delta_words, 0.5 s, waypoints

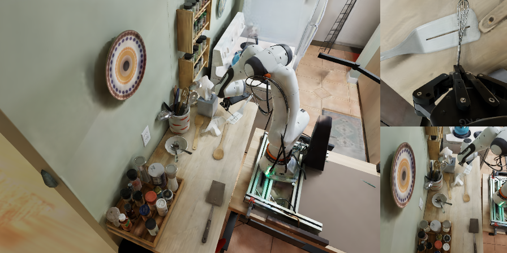R 270 1151 1183, 2 100 2, -86 2 -51, 6. Camera 1193, 0 75 66, 100 0 0

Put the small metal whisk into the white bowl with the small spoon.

R left 83 up 91 near 131 tipaway 5 ccw 31 tipleft 1 close 6
